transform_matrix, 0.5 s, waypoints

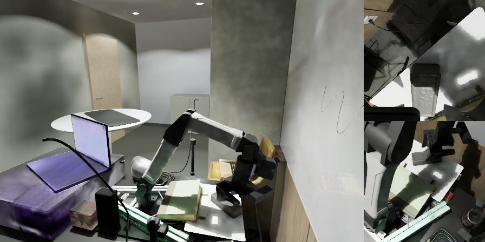R 330 46 103, -15 10 -98, -62 -78 1, 74. Camera 367 -680 585, -27 93 -25, 96 28 0
matrix: 0.768 -0.623 -0.148 0.330 -0.615 -0.782 0.102 0.046 -0.179 0.013 -0.984 0.103; gripper: 0.074

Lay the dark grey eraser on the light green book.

matrix: 0.770 -0.620 -0.149 0.328 -0.612 -0.784 0.102 0.046 -0.180 0.013 -0.984 0.074
